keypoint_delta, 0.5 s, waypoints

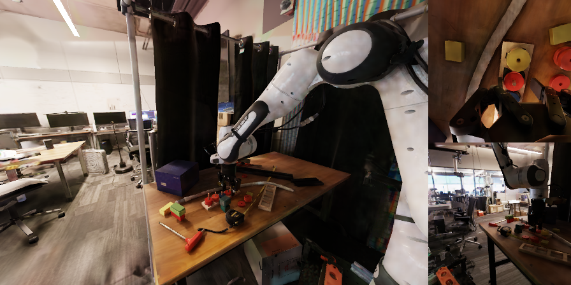R 62 430 657, 2 100 1, 66 -1 -75, 52. Camera 457, -1 24 97, 100 3 0

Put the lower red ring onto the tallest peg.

R500500506500500494494501501
